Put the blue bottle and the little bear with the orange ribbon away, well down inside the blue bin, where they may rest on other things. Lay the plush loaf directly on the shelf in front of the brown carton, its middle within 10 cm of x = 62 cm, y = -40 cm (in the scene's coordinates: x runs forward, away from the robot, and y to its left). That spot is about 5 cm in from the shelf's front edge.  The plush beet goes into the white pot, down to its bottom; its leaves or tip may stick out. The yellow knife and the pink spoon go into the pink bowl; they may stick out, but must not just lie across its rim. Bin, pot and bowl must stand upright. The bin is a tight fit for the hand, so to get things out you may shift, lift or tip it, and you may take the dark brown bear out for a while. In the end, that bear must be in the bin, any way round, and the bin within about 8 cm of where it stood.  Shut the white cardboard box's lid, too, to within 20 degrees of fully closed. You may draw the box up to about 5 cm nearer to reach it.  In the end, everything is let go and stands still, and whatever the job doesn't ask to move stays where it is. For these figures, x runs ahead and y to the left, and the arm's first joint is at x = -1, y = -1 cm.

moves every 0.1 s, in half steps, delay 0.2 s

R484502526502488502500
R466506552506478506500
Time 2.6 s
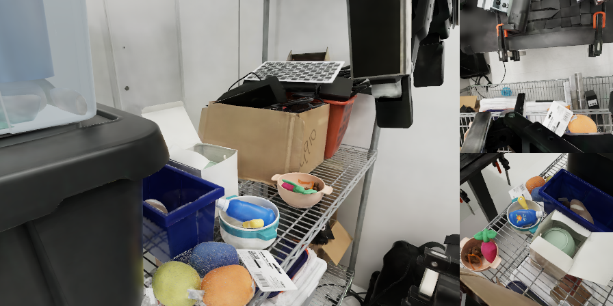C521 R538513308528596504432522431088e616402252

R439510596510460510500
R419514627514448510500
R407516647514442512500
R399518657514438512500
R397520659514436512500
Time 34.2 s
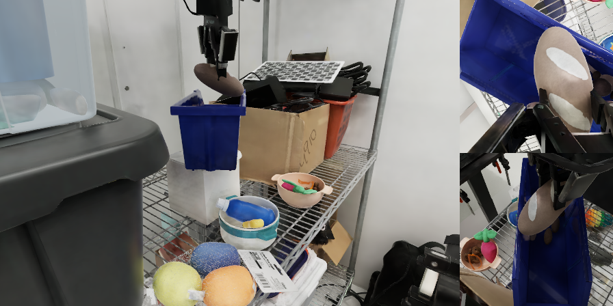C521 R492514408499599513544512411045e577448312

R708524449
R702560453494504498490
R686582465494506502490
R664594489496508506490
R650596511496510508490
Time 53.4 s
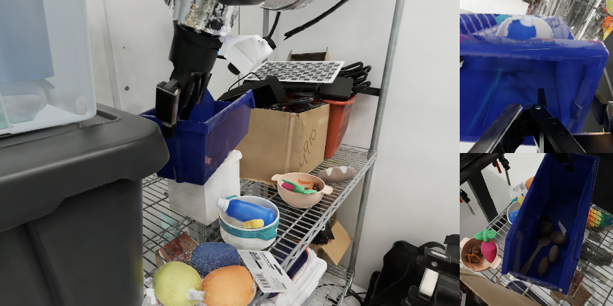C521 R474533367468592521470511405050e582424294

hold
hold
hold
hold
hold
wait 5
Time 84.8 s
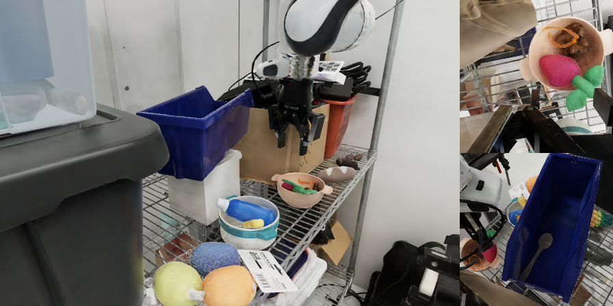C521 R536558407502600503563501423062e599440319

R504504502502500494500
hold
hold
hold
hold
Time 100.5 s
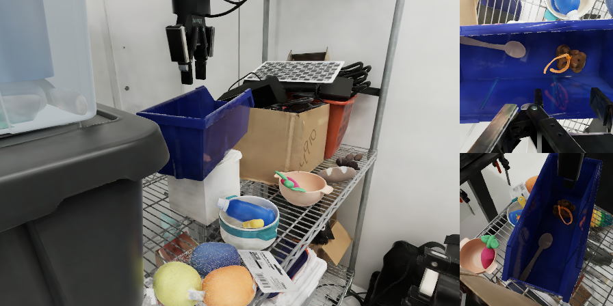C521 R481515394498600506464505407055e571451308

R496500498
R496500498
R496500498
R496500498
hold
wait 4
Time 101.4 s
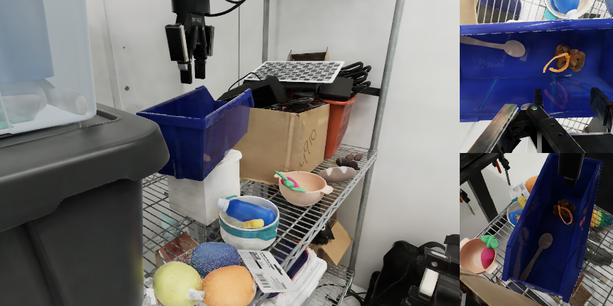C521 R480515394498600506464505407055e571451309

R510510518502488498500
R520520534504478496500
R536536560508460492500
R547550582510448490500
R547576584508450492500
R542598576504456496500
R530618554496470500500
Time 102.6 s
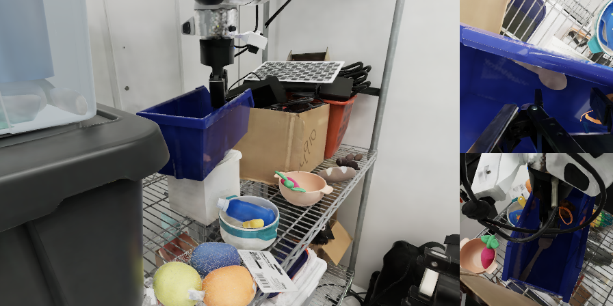C521 R493540408501600506496506400055e573462316

R488546512498496506500e492552506
R488542510500496506500e492546504
R488542508500496506500
R488544510
R490532508e492546500
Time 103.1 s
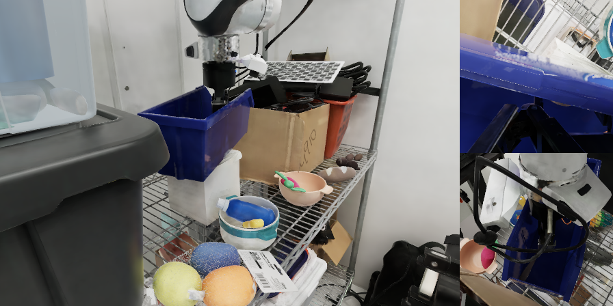C521 R493550410500600505497505400055e572470317

R490522508
R490512506e492532498
R490506506
R492506504e494524498
R492506504
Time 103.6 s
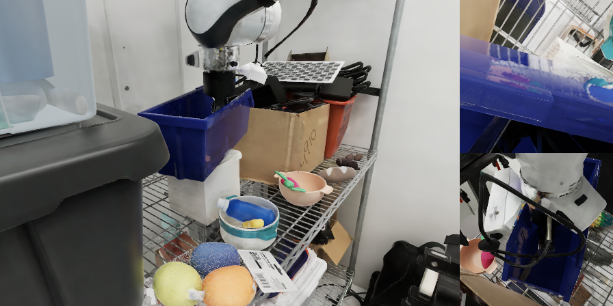C521 R493554411500600505497505400055e572473318

R492506502e494522498
R492506500
R494504500
Re496512498
hold
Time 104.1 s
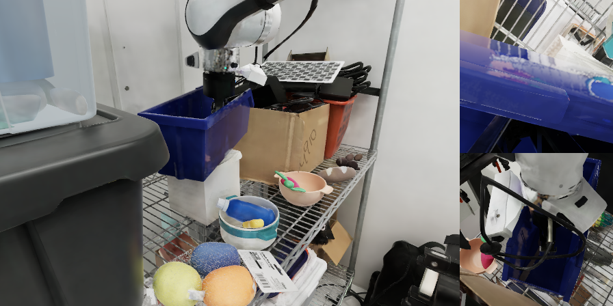C521 R492555411498600505498505400055e572475318

hold
R502498500500500498470
R502498500500500498470
R502500498500500498473
R504500498498500498484
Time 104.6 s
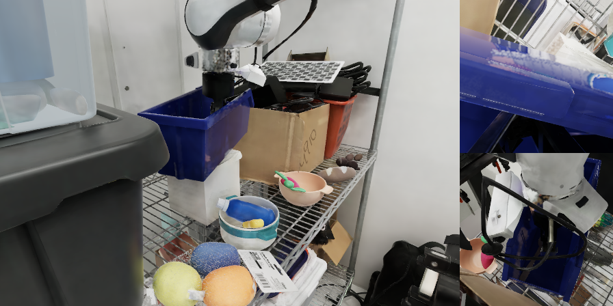C521 R491555411498600505498505400047e572476318

R506500498498500498487
R506500498498500498487
R504500496498502498487
R504500496
hold
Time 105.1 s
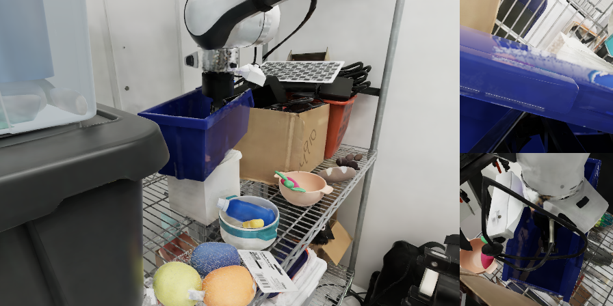C521 R491555411498600505498505400039e571477318

hold
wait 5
R500486496
R498470494
R498446490
R498424486
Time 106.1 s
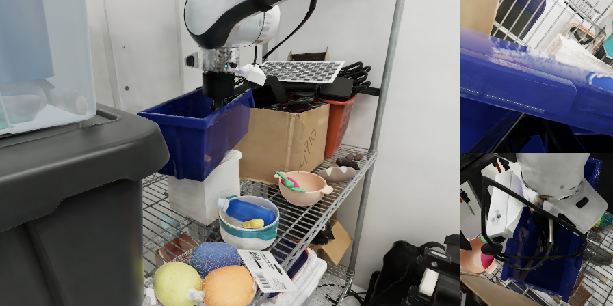C521 R491555411498600504498504400039e571476318

R500394482
R502374476
R498352472506500496490
R496338468512500494490
R532364468514496490490
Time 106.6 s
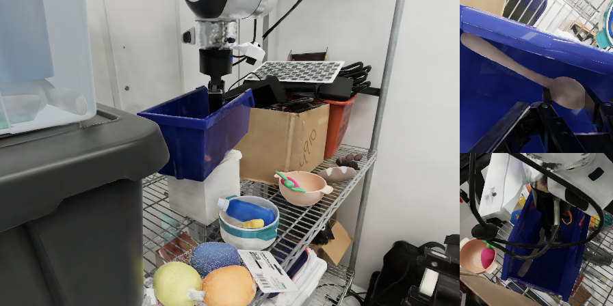C521 R490540411498600506498506400038e572470316

R550408472512496488490
R598434477514494484490
R644474487512490486490
R684498489512488486490
R710514483508484486490
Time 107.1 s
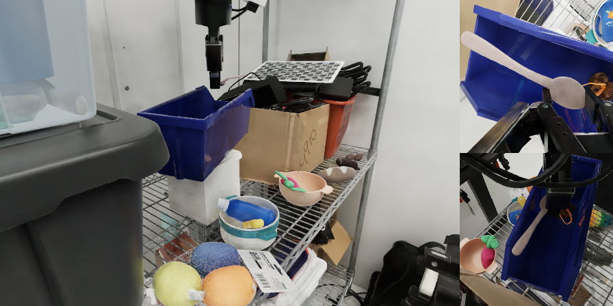C521 R492518408500599513500513401038e576450312

R724528469506480484490
R720542457506480486490
R708542455508478488490
R670566459508480490490
R638592465508482492490
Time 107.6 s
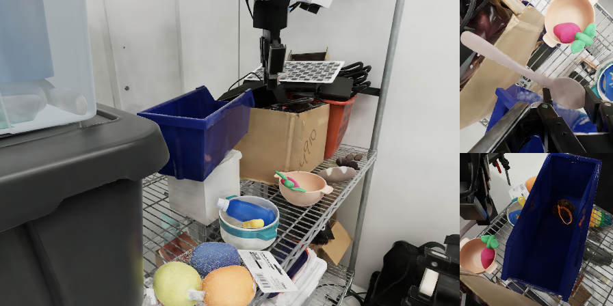C521 R525521412505598517507516402039e593430308

R588620471506486494490
R552640478506488498490
R526648486504490500490
R514652498504492502490
R510630504506496502490
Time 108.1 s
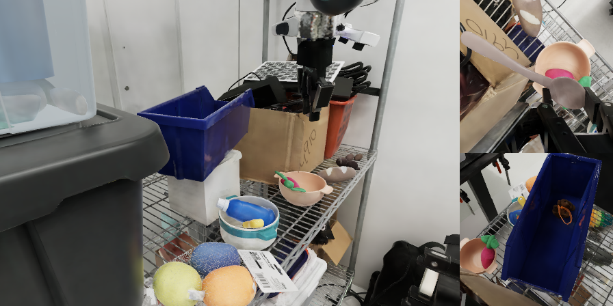C521 R546540409508598518513517402039e600425307

R506610506506496502490
R500564504506496500490
R496526504506496500490
R492500506508498502490
R492490506508498502490
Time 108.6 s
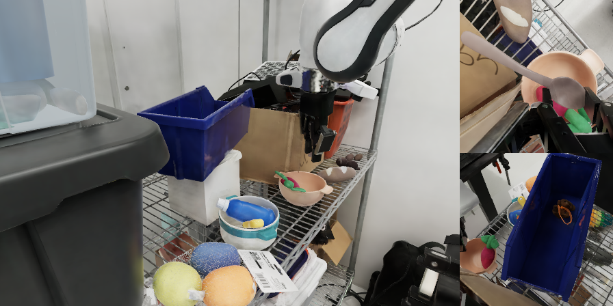C521 R549563409508598517515516402039e598434315

R494492504506498502490
R498494502506498500490
R500496498
R500498496
R502498492
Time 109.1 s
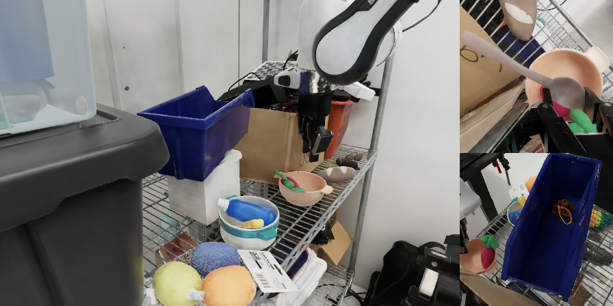C521 R548563410508598520515518403038e597435315

R504498492
R504498492
R504496494
R502496496
R502496498
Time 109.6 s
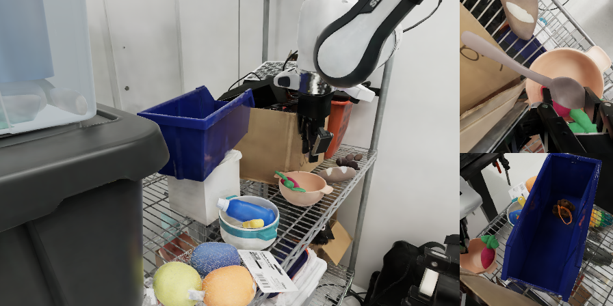C521 R548563410508598521515519403038e597435315

hold
hold
hold
hold
R498526502
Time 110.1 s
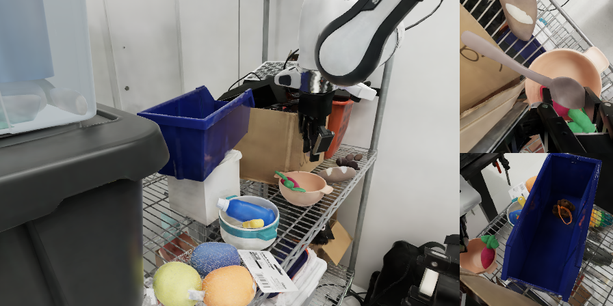C521 R548562409508597521515519403038e597434314

R496552504
R494580506
R490604510
R490600512
R488588516
R486570522
R486558524
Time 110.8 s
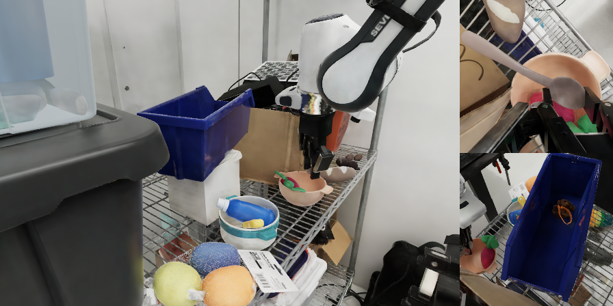C521 R549574407508598520515519403038e595439317

R486540524
R488528522
R488518520502500502514
R490512520502500502511
R490512518502500500511
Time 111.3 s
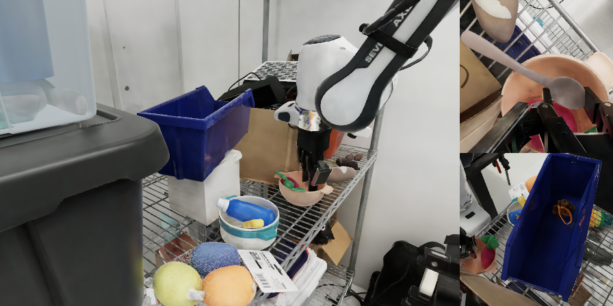C521 R549582408508598520515519403038e594445320

R492512516
R492514514
R494512508
R498508506
hold
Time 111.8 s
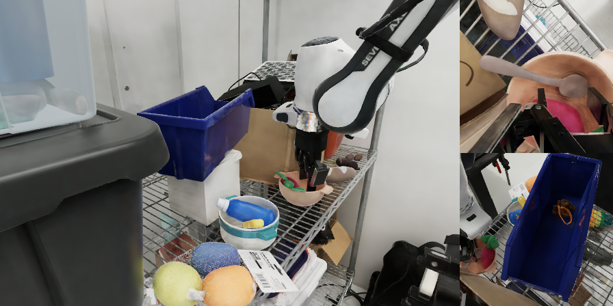C521 R548583410508598521515519403049e593446321

hold
R502496498
R502496496
R502496496
R502496496
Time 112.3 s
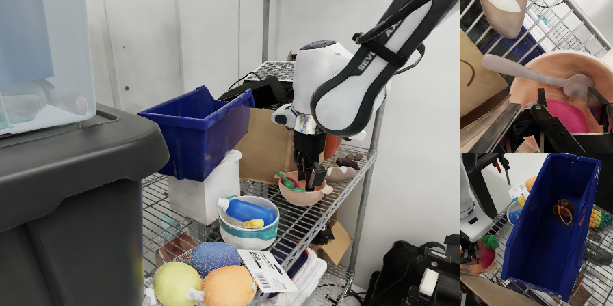C521 R547584411508597521515520403049e593448321

R502496496
R504496496
R504496496
R504496496
R504496496
R502496496
R502496496
R502496496
R502498496
R500500496
R500500496
R500500496
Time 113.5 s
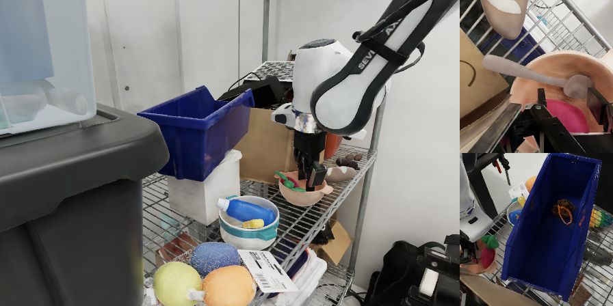C521 R548583411508597521515520403049e593448321

hold
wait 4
R500470500
R500440500
R502402500
R504378498
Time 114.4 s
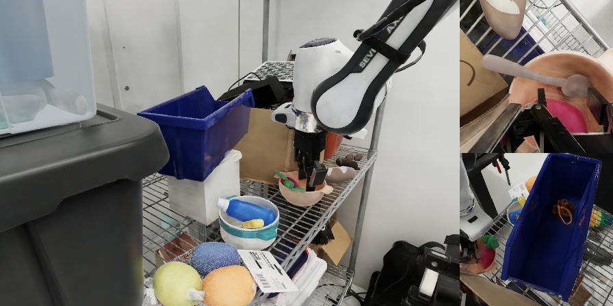C521 R548582411508597521515520403049e593446320

R548384516
R592402535496498504500
R630432559496506508500
R650454573496514514500
R634480577500530522500
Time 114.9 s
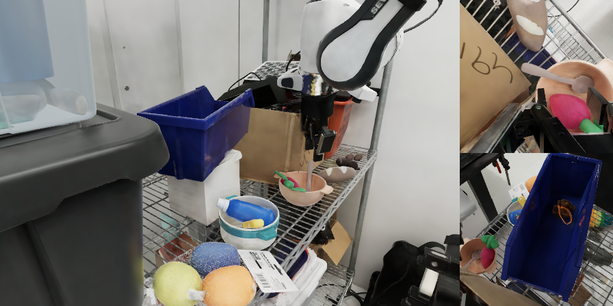C521 R554562415510597523514522403049e598436316

R608494575502544530500
R572506572506552534500
R546512574510558536500
R533520578512560538500
R531526580512562538500
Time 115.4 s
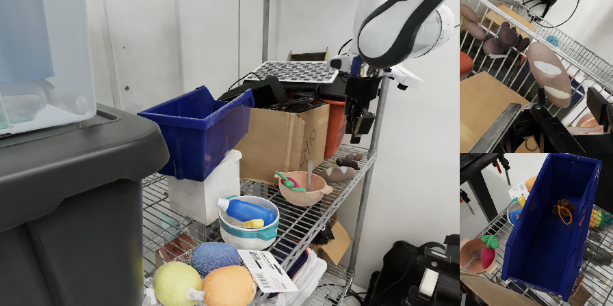C521 R581556427505597522487522403049e611434317

R539528584512564536500
R545528588514566536500
R549526590514566534505
R549526590514566534505
R549526590514564534505
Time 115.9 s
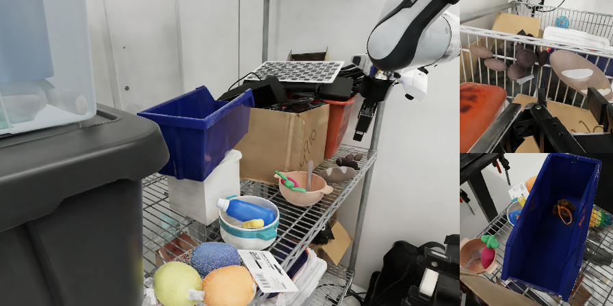C521 R590558437496596527445520419050e615438321

R549524588514564534500
R543524580514554528500
R538522570512544524500
R522518554510528516500
R512514542508516512500
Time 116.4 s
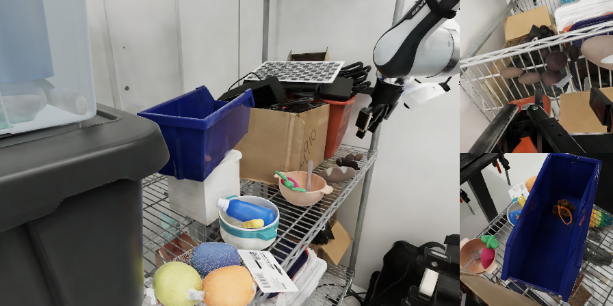C521 R599560447491593535416512447055e618443325

R506512534508508508500
R504510532506506506500
R504510528506504504500
R504510528506502504500
R504512524506502504500
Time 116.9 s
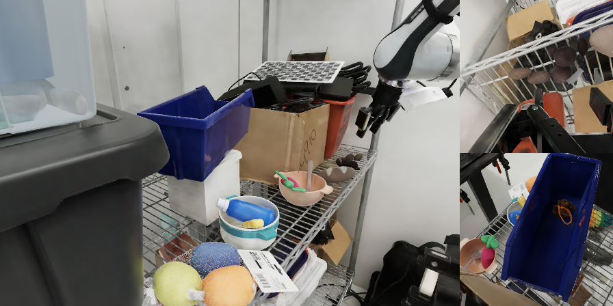C521 R601561450491592537411509455055e618446326

R504510516
R502506510
R500500504
R496496500
R496494498
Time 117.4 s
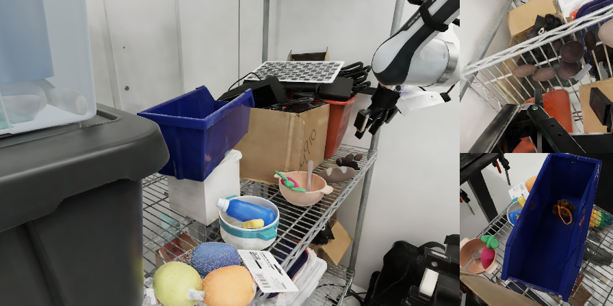C521 R602563454490591539410508458055e619449328

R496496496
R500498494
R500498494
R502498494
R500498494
